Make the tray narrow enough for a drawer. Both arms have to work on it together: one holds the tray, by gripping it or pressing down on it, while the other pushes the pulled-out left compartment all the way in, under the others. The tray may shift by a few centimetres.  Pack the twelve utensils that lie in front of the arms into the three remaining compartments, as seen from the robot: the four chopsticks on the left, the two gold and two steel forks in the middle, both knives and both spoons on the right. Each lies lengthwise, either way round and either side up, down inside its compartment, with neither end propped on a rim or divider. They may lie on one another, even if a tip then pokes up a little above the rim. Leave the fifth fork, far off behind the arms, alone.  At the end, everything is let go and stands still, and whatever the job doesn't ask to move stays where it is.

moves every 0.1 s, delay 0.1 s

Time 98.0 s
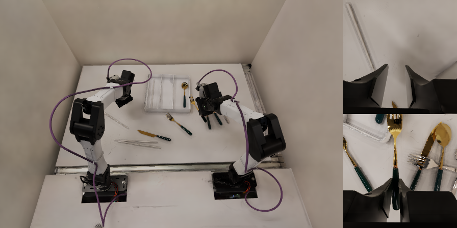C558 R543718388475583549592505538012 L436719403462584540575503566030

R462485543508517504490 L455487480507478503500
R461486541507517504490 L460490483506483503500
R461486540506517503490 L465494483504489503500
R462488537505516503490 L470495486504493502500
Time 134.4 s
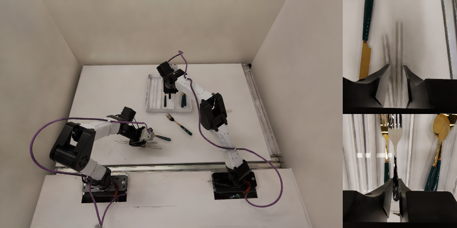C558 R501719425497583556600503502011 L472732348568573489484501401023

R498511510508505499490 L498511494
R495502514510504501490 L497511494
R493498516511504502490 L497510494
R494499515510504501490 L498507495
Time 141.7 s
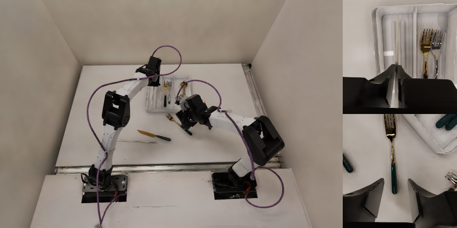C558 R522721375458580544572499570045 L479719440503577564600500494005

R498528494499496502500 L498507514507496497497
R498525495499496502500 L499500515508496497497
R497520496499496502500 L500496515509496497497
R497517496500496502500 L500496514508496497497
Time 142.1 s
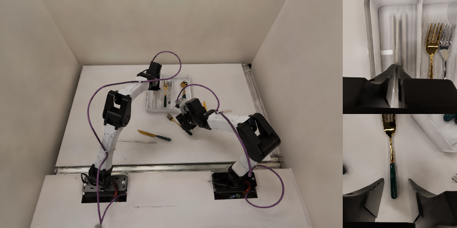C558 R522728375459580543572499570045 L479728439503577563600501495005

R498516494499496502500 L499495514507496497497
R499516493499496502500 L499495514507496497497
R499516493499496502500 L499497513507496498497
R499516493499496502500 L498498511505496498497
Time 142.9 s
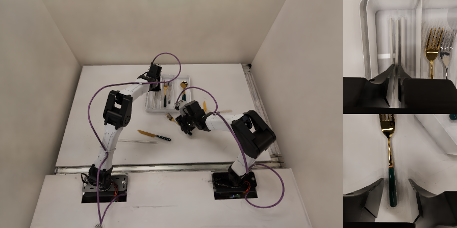C558 R522733376458580544572499570045 L479731442503575567600499495005

R500507492498496501500 L496495505502497499497
R500507492498496501500 L496495505502497499497
R500507492498496501500 L497495505502497499497
R500505494499497501500 L498495504502497499497
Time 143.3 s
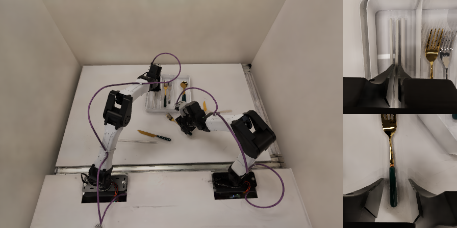C558 R522734375457580543571500571045 L479731442503574567600499496005

R500502497 L499495504
L500495503
L500495503
L501495503
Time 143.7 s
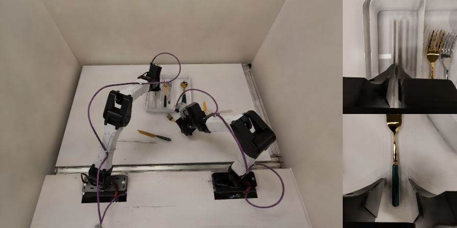C558 R521735373456580541569501573045 L479731442502574567600499498005

L501495503
L501495502
L501495502
L501496502
L501496502
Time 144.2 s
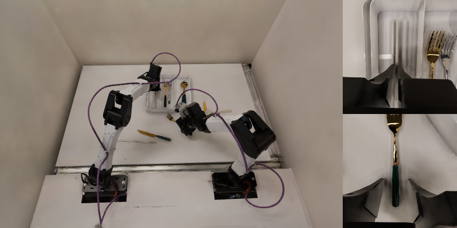C558 R521735373455580541569501573045 L479731442502574568600499498005

L501496501
L501497501
L501497501
L501497501
L501497501
L501497501
L501497501
L501497501
L500497501
L500497501
L500497501501501500514
L501496501501501500508
L501490501501501500506
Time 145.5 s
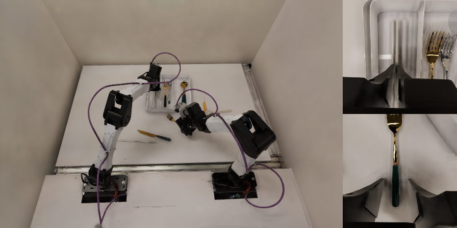C558 R521735373455580541569501573045 L479731442502573568600499498010

L500484500
L500469500
L500457498
L499457496
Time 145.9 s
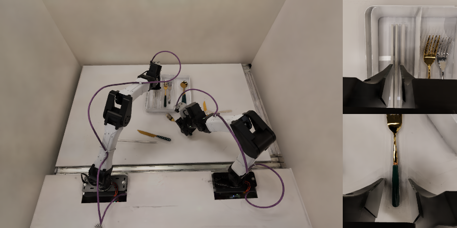C558 R521735373455580541569501573045 L480727444503572569600498498012

R500500500500500500460 L497458494
R500501500500500500460 L496462491497500502500
R500501500500500500468 L495472489497501502500
R500501500500500500488 L495480488497502502500
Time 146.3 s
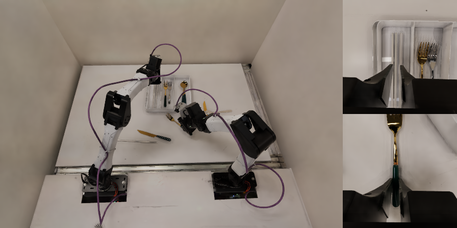C558 R521735373455580541569501573013 L480718445503571570600497498012

R500501500500500500488 L492492478496507503528
R500501500500500500488 L490496469495512504528
R500496500 L488497458495520504521
R500492500 L489492457498525503500
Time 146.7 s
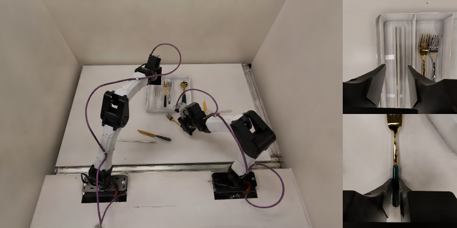C558 R521735373455580541569501573013 L478716440504574567600500494039

R500477500 L490489458500528502500
R500463500 L493489461501529501500
R498460503 L497492471501524500500
R496452506 L498496469500524501500
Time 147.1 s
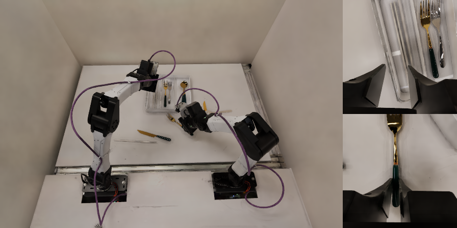C558 R522731372456580540569501573013 L474714427516576562596502473040

R497453504 L496500465499525501500
R500463500 L496503466498522502500
R500470500 L494500463498524502500
R500478500 L494498461499526501500
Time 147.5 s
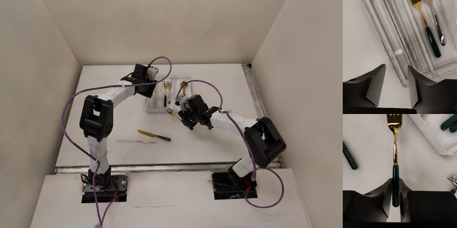C558 R521720374455579542569501573013 L472714419525578558590503457040

R496486507498504499490 L491502451497530502500
R491487515499508500490 L490502447497531502500
R484489529501515501490 L491502446497533502500
R481494538500521501490 L491505441495533503500
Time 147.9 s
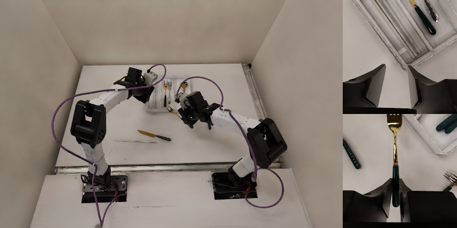C558 R521715375457580542571501571013 L469711408537578551577505436040

R478498542499525500490 L491508438493534504500
R477497544500527500490 L490510436492534504500
R477495545501528501490 L489511435492534503500
R479495544501529501490 L488512433491533503500
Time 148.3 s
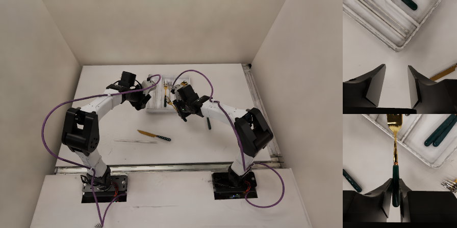C558 R514715387466580549584502555013 L466710396546580539557508418040

R480496543500529500490 L488512432491533503500
R480497543500529500490 L489511431490534503500
R481498541500529499490 L489512430490534503500
R482500539499529499490 L488512429489534503500
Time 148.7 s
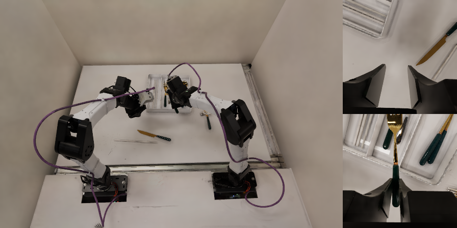C558 R507714399477579556593502535013 L462710384550582527535509407040

R483501538499528499490 L487514427489530502500
R484501538499526498490 L487514426488527501500
R486502535499523497490 L487514428488523500500
R491509526498517497490 L491526439489517499500
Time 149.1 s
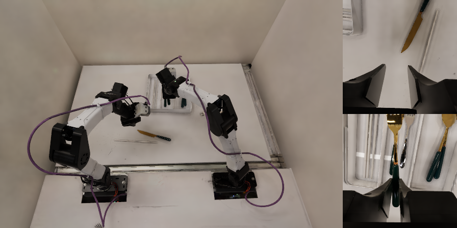C558 R498713415490579561599505510013 L458711369551586510507508401040

R496516516497511496490 L494538449490511498500
R500520507497507495490 L497545458490507498500
R502522504498505496490 L500543472492504497500
R502522503500504497490 L504534484495503496500
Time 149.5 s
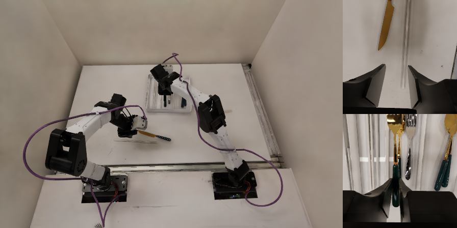C558 R494717422497580560600504500013 L455720357549587501497502400040

R503521501501503497490 L505531488496502496500
R502521502501503498490 L504530486494502496500
R501518503502503498490 L504527484493502497500
R499513505503503499490 L503523483493502497500
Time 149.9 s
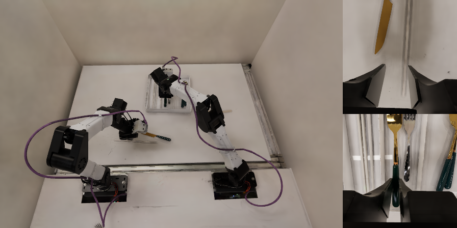C558 R495723421499581558600502499013 L455727358550587502497505400040

R500513505503503499490 L503521482492502497500
R500513504502503499490 L502519480492502497500
R500513503502502499490 L502520479491502497500
R500513503502502499490 L502520478491502497500
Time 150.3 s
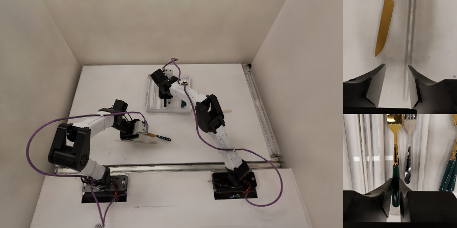C558 R495725421498581559600503499013 L455730359550586504497506400040

R501515503502502498490 L502520478491502497500
R501511503502502498490 L502517478491502497500
R500507504502502498490 L502514478491502497500
R500506503502502498490 L502512478491502497500
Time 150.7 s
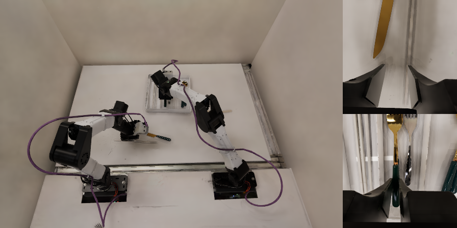C558 R495727421498581559600503499013 L456732359550586504496506400040

R501507502501502498490 L502512477490502497500
R501507502501502498490 L501510478491502498500
R501507503501502498490 L501506485494501498500
R501506502501502498490 L500502490496501499500
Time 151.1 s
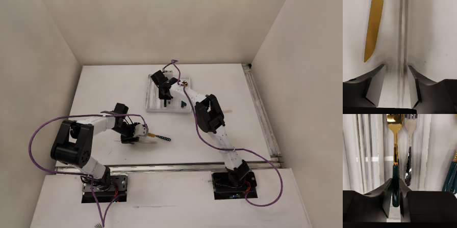C558 R495727421499580559600502499013 L456735355552585499495502400040

R500504502 L499501492497500500500
R498499502 L499501493
R497495502 L499501495
R496494502 L498501495
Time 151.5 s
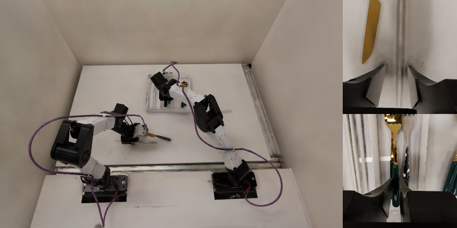C558 R496730422502581559600500497013 L457735355553585498495501400040

R497494501 L498501496
R498496501 L498501497
R500498500 L498501497
L498501498
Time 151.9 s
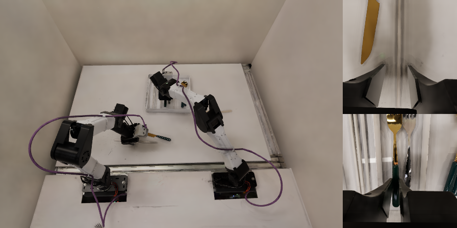C558 R495729422501580560600501497013 L457735354553584497495500400040

L498501498
L498501498
L498501498
L498501499
L498501499
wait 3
R500498500500500500514 L499501500500500501461
R500498500500500500508 L499501500500500501461
R500491500500500500507 L499501502501500501473
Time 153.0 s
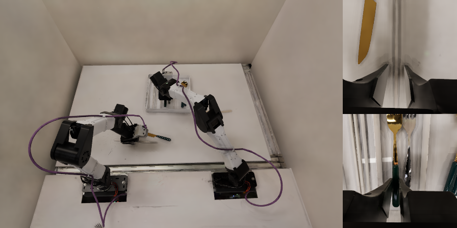C558 R495729422501580560600501497017 L456735353553585496495498400016

R500484500 L500501505
R500470500 L500500506
R502460498 L500500506
R503465496 L500501506
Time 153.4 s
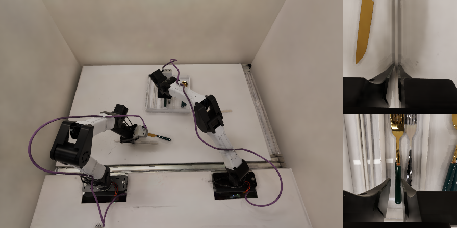C558 R494724423500579562600503497021 L456735352553585495495497400005

R506474493497500498500 L501496505
R508485490495500496500 L501491505
R510495489494499496500 L501477504
R509499491495499497500 L501461505
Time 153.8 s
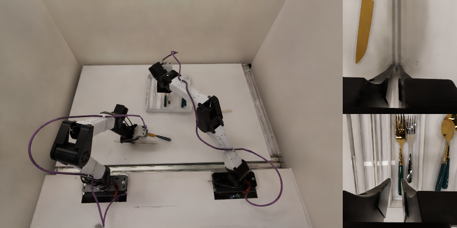C558 R493712424499577563600504497021 L456735352552585495495497400005

R508509492495499496500 L502459506
R515510490495494496516 L506449512504500497496
R522510489495490496516 L507446511503499496496
R524507489496488497512 L507451509502499496496
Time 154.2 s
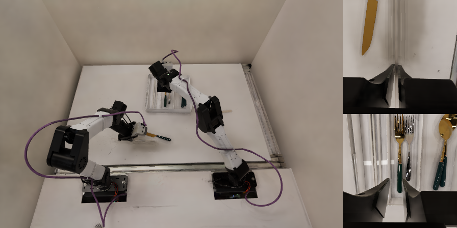C558 R495714422500579561600502499029 L455727353550587496496497400005

R527493494500482500500 L510456517502493496496
R532484499502477502500 L513463523501487496496
R539485496502472502500 L517471536501480496496
R540486497502469502500 L520478546502475496496
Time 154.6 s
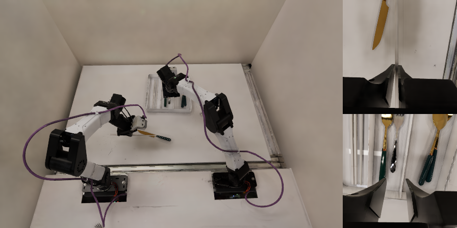C558 R505717417495582556599498513036 L455717356550587498502497400005

R538490495502467502500 L523485551502472496496
R536494493501465501500 L526486557504471496496
R535496491501464501500 L528484562507470495496
R535497489501464501500 L529481565508470495496
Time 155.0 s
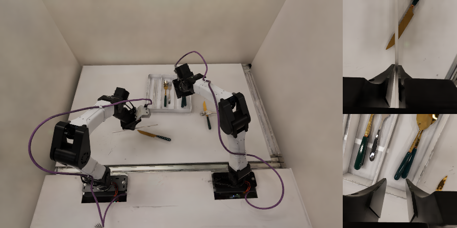C558 R520714415481583553593498537036 L458717366547588507527493404005

R536497487501464501500 L529481566509469495496
R536497486500463501500 L529480566509469495496
R536497484500463501500 L529480566509469494496
R536499481499463501500 L528480566509469494496
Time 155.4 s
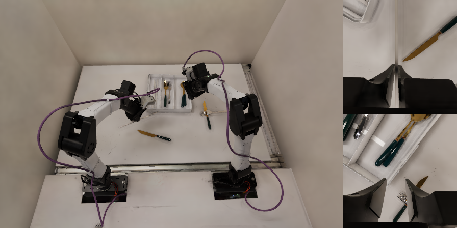C558 R532714414470583547582497558036 L461718378541589519550495414005

R538503475497463500500 L529479566509469494496
R538504473496462500500 L529479565509469494496
R537504471495462500500 L529478564510470495496
R536502470495462501500 L528478563510470495496
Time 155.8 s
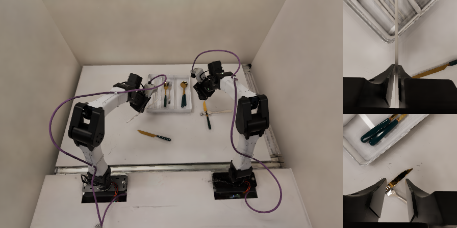C558 R547713412459584536559495580036 L466718394531590532575497434005

R535499473496462502500 L528478563510469495496
R535500474496463503500 L527478562509469495496
R535505473494463503500 L526479559508469495496
R535511469491463503500 L524480555506469495496
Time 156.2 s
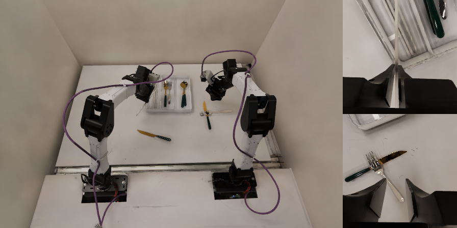C558 R562710410454585524533492594036 L471718410520588543590500457005

R534513468490464504500 L523482552506469496496
R533512466490466505500 L522483550505470496496
R525523468491473506500 L518493539504475497496
R517534470491479507500 L515502529504481497496
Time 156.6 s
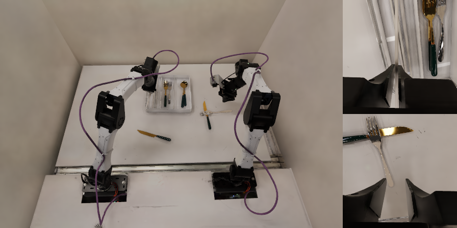C558 R575712408453588510508493599036 L476717425509587548598501481005

R508538474492485507500 L510507517503486498496
R500543477492490507500 L510508513504492497496
R497542480492494506500 L512505513506495497496
R496538485494497506500 L513501513508498496496
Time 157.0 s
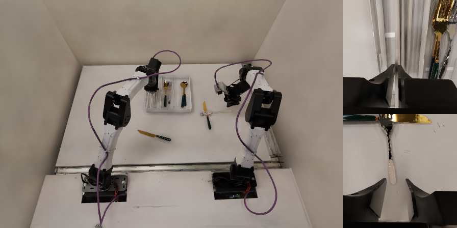C558 R581720403452588499491496599036 L476725429500589546600502497005

R496534488495498505500 L513502513508499496496
R496530489495499505500 L514503513508500496496
R496527488494499505500 L515498515509500496496
R496524488494500505500 L515497515508500496496
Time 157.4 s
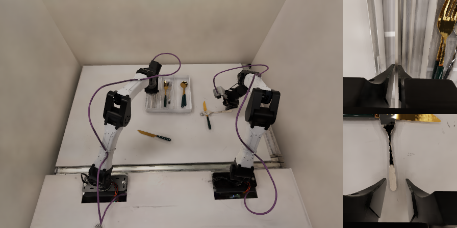C558 R581727403452588499489495599036 L476729429499589546600502499005

R496523486493500506500 L515497514508500496496
R496523484493500506500 L513500512507500496496
R495523484492500506500 L513501511507500496496
R495523483492500506500 L513502510506500496496
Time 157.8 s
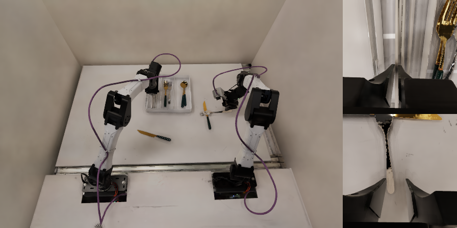C558 R581730404452588500488494599036 L476730430499588548600502499005

R495519483492500506500 L513498508505501497496
R495516483492500506500 L512496508505501497496
R495513483493500506500 L512495507504501497496
R495513483492500506500 L512495507504501497496
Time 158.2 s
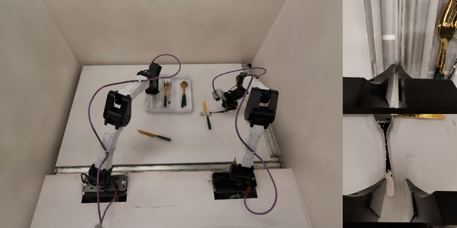C558 R581732404452588500488494599036 L476731431499587549600501500005

R495513482492500506500 L512495507504501497496
R495513482492500506500 L512495507504501497496
R495511483492500506500 L512495507504501497496
R495506486494500505500 L511495507504501497496
